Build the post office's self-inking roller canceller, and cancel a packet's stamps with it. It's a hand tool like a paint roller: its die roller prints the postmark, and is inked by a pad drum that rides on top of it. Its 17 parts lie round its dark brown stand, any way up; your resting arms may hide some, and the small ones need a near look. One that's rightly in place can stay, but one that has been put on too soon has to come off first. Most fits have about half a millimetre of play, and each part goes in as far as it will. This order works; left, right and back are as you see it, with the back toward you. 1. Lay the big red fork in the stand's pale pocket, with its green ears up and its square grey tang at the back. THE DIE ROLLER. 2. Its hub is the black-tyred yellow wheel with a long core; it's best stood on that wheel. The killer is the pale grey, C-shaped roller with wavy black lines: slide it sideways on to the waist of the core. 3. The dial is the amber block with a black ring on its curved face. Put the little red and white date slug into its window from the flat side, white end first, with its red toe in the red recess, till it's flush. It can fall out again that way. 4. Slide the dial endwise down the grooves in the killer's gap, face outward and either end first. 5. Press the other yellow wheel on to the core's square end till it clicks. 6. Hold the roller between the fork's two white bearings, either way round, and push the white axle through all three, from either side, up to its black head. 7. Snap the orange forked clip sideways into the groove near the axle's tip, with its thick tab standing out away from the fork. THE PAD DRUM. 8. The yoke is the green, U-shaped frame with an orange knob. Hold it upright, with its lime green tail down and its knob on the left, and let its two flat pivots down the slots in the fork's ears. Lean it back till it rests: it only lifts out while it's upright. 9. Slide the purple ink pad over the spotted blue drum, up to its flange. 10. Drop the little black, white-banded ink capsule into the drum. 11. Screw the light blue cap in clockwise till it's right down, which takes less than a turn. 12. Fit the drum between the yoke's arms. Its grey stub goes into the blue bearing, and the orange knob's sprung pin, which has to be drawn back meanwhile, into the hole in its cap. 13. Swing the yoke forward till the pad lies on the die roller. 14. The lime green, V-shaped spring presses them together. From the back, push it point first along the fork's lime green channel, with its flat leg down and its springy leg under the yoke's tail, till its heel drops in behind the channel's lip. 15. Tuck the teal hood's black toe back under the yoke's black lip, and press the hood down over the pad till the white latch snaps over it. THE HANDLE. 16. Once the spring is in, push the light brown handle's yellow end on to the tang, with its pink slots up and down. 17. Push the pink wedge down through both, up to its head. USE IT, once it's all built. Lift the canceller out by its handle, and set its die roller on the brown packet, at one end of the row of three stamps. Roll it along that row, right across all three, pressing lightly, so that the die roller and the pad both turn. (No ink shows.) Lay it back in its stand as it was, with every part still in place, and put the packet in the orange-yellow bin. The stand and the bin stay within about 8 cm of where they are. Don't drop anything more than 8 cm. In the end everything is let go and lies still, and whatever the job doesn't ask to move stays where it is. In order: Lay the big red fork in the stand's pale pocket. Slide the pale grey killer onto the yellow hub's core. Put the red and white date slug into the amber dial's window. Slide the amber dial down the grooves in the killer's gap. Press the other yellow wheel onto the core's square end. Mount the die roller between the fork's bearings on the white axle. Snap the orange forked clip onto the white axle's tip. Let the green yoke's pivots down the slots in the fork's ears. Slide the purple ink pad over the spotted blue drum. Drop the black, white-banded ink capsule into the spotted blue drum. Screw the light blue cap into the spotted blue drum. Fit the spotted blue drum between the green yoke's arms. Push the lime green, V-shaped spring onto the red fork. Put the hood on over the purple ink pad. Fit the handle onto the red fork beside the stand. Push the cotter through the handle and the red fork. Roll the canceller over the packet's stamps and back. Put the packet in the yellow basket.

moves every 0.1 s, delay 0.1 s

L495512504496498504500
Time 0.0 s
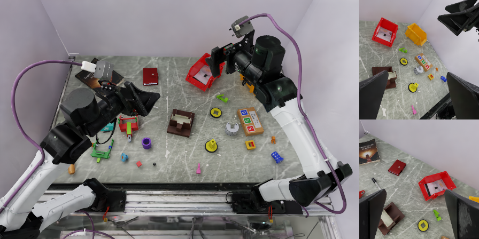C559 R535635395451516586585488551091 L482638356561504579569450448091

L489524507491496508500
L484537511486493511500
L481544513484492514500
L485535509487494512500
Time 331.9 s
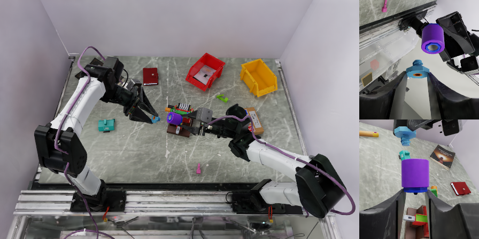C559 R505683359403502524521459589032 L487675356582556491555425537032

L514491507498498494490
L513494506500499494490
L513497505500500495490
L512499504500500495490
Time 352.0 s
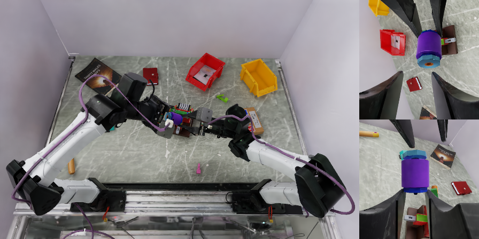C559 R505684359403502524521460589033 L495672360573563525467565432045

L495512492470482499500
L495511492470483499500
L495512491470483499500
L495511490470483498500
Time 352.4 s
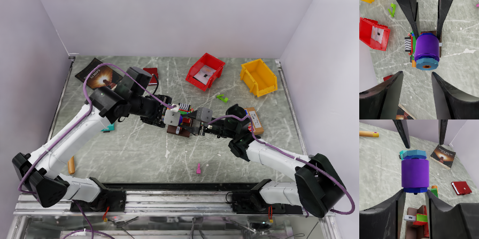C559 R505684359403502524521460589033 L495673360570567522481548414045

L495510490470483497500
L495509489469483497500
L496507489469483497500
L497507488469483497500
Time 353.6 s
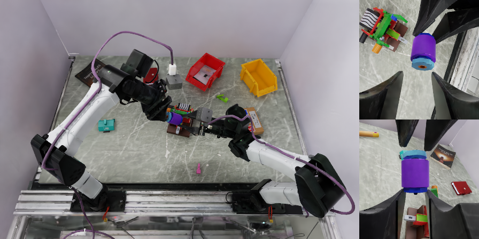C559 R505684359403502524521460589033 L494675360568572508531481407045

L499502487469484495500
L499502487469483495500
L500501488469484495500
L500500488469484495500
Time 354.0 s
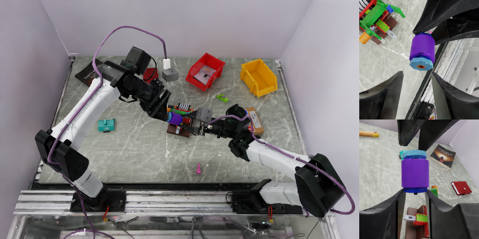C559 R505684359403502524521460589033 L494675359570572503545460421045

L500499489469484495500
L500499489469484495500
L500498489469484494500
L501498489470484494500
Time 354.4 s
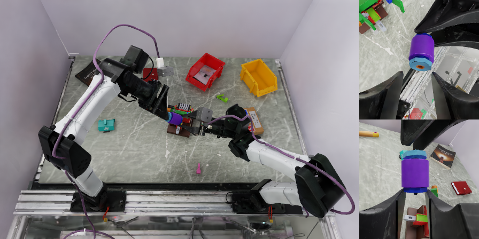C559 R505684359403502524521460589033 L494676359572570499556442441045

L501498489469483494500
L501500488468484495500
L500503488467484495500
L500506489467484495500
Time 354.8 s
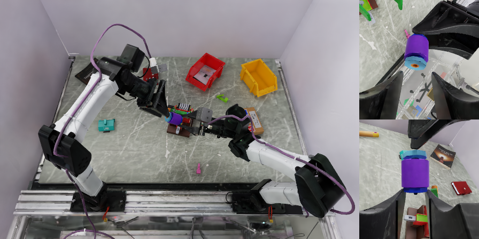C559 R505684359403502524521460589033 L495673358575566497561429464045

L500508489466484495500
L500506490467483495500
L501504491468483494500
L501502492469483494500
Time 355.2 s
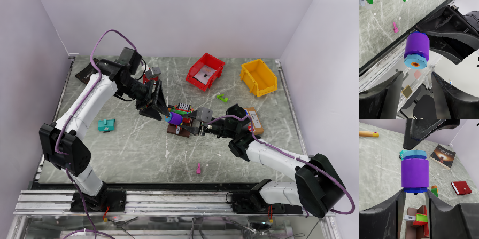C559 R505684359403502524521460589033 L495675358577563493563423495045

L501500492470483493500
L501497492471483493500
L500495491472483492500
L499492490473483492500
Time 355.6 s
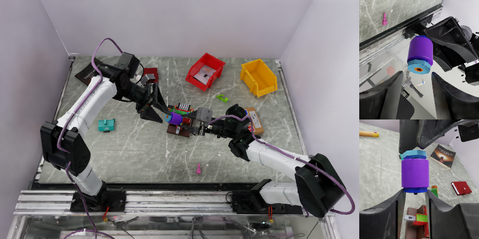C559 R505684359403502524521460589033 L495677358580560492560424526045

L499491490473483492500
L499491491473483492500
L500493491472483492500
L499494492472483493500
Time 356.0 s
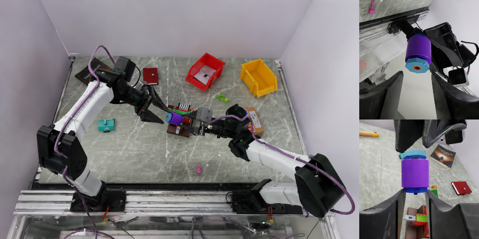C559 R505684359403502524521460589033 L496675358583555494550430551045

L499495492472483493500
L499494493472483493500
L499495493479488493500
L499495493485493494500
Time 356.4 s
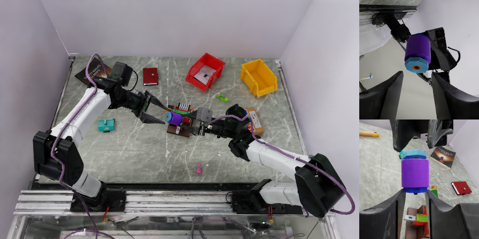C559 R505684359403502524521460589033 L496675357585552496538443573045

L498496493491497495500
L497498492493499496500
L497500491494500497500
L497500490495501497500
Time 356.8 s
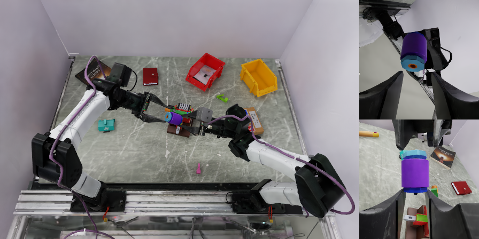C559 R505684359403502524521460589033 L496674358586550497534446577045

L497500491496501497500
L498499493497501498500
L499499495
L500500497
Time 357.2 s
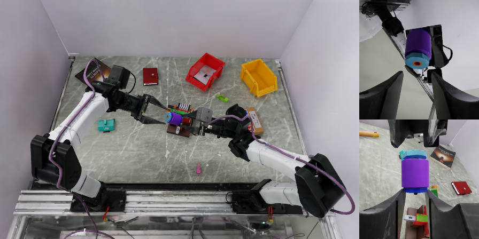C559 R505684359403502524521460589033 L496673356588548495533447578045

L500502498
L500502499
L500502499
hold
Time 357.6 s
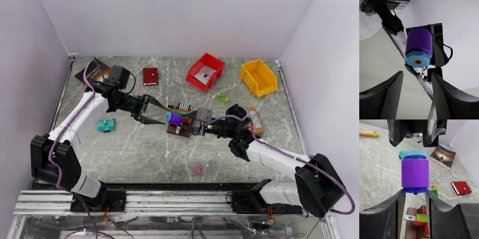C559 R505684359403502524521460589033 L495673356588548495533447578045

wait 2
L500504503
L500507505500499500500
L500507505
L501508507
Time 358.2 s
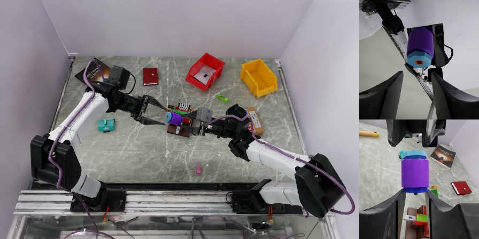C559 R505684359403502524521460589033 L495675355587548494534449579045

L501506510501499498500
L501506511
L503508511
L506508510
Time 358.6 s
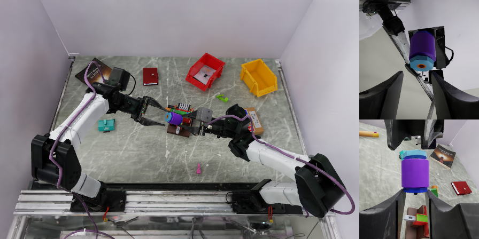C559 R505684359403502524521460589033 L495676356588548495533448579045

L507508510
L506507508
L505506508
L504505506
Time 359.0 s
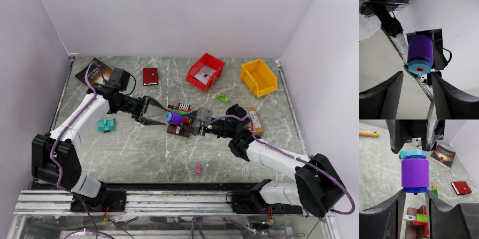C559 R505684359403502524521460589033 L496676357588547496531448579045

L504505506
L504505506
L504505505
L503503502
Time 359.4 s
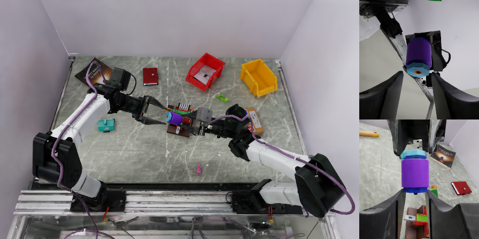C559 R505684359403502524521460589033 L496678359588547496531448580045

hold
L501499499
hold
hold
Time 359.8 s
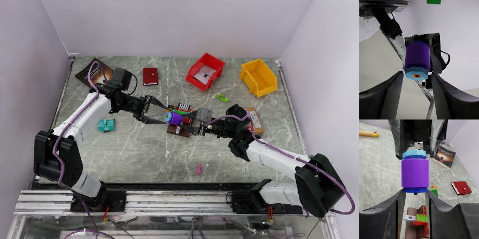C559 R505684359403502524521460589033 L497678359588547496531448579045

L500499499500500500495
L500499499500500500495
L500499499500500500494
L500499499500500500494
L500499499500500500495
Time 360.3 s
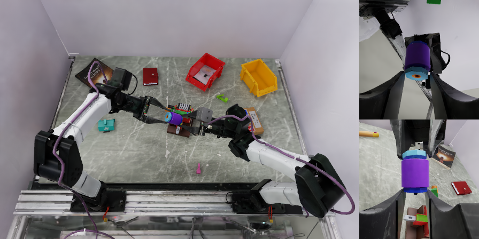C559 R505684359403502524521460589033 L497678359588547496531448579038

L500499499500500500494
L500499499500500500494
L500499499500500500494
L500500499500500500494
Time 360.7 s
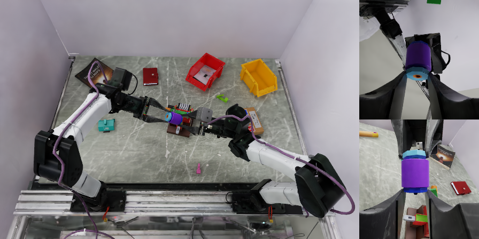C559 R505684359403502524521460589033 L497678359588547496531448579033

L500500499500500500495
L500500499500500500495
L500500499500500500507
L499500500
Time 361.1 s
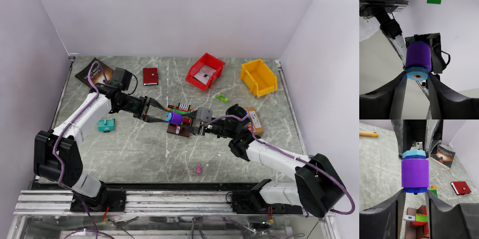C559 R505684359403502524521460589033 L497678359588547496531448579033

L500500499
hold
L500499500507504501500
L500499501513509502500
L500499501519513502500
L501498502523516503500
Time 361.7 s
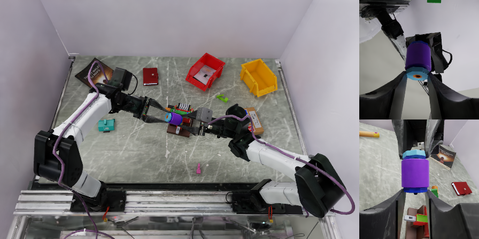C559 R505683359403502523520460589033 L497678358588547495535443574033

L501498503525517503500
L501498503527518504500
L501499502527518504500
R501502500 L501500502528518504500
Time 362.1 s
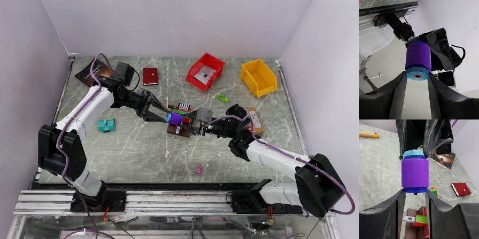C559 R505683359403501523521459589033 L497677359586550492546430555033

R501502500 L501500502527518504500
R501503500 L501500502527518504500
R500502500 L501500502526518504500
R500502500 L501500502527518504500
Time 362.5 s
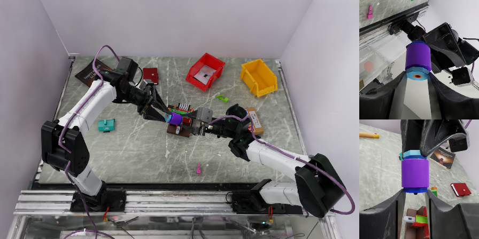C559 R505683359403501523521459589033 L497677359584553490553421530033

R501502501 L502500501527519504500
R501502501 L501500501527519504500
R501502501 L501500501526519504500
R500502500 L501500501526519504500
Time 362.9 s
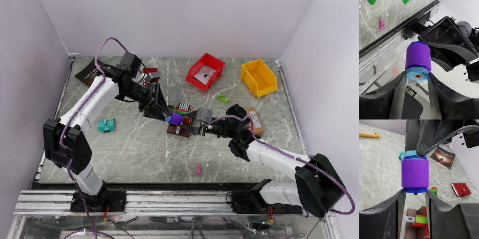C559 R505683359403501523521459589033 L497677359581557490558418502033

L501500501525519504500
L501500501525519504500
L501499501525518504500
L501499500525518504500
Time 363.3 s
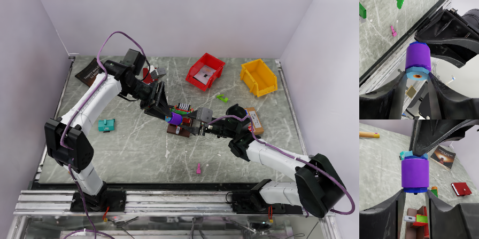C559 R505683359403502523520460589033 L498677359579561491557422474033

L501499500525518504500
L501498500526519504500
L501497500526519504500
R500498501 L501496500526519504500
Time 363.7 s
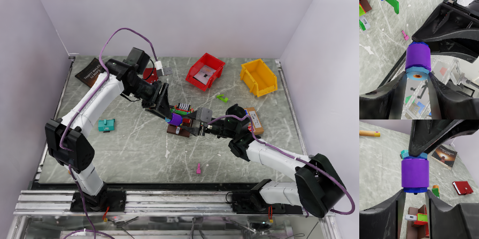C559 R505684359403503523520461590033 L498678359576565492553432450033

R500497501 L500496500526518504500
R500497501 L500495500527518504500
R500496500 L500494499527518503500
R499494500503500502490 L500493499528519503500
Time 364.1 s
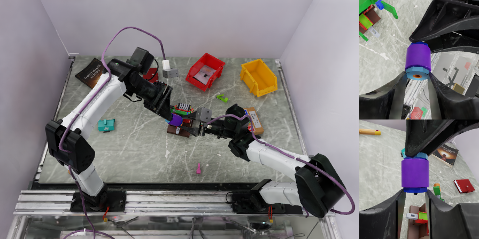C559 R505685359403504523520462590033 L498678359573568494545445429033

R499494500503500502490 L500493499528519503500
R500495501 L500493499528519503500
R500496501 L500494499528519503500
R500497501 L500496499527519504500
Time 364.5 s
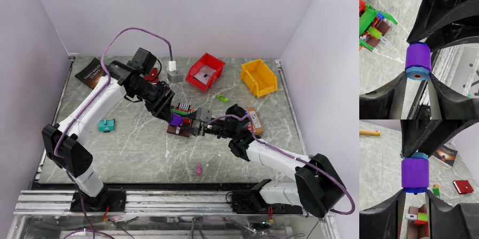C559 R505684359403503523521460589033 L498677359571570499532465412033

L500498500520514503500
L499501500513509503500
R501503500 L499503500507505502500
R500503499 L499503500504504502500
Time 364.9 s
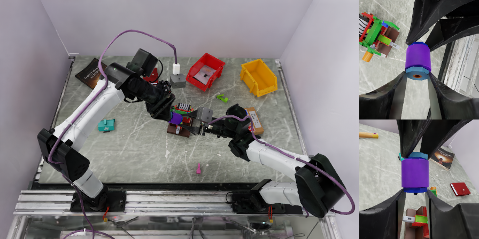C559 R505683359403501524521459589033 L498676359571570502523479405033

R500503499 L499503499503503502500
R500503498 L499503499503503502500
R500503499 L499503499502502502500
R500503499 L499503499
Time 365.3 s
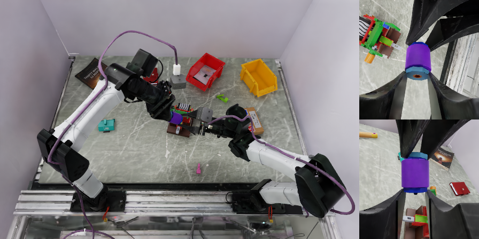C559 R505683359403501524522459589033 L498676359571570502521482404033

R500502499 L499502499
L499501499
L499501499
hold
